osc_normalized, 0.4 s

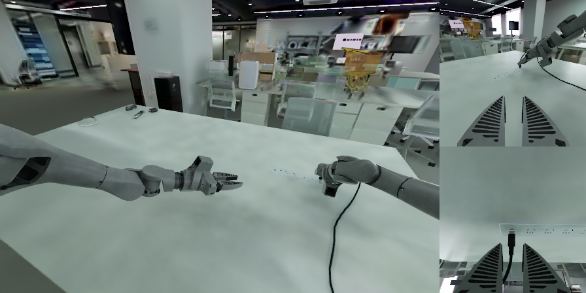R 739 -493 47, 72 -31 -62, 40 92 0, 41. L 603 -49 119, 38 -86 -34, -92 -40 -1, 35. Base. Camera 41 25 607, 87 0 -50, 0 -100 1

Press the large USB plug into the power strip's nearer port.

[-0.240, 0.108, 0.256, 0.004, 0.002, 0.001, 0.29, 0.000, 0.000, 0.000, 0.000, 0.000, 0.000, 0.40, 0.000, 0.000, 0.000]
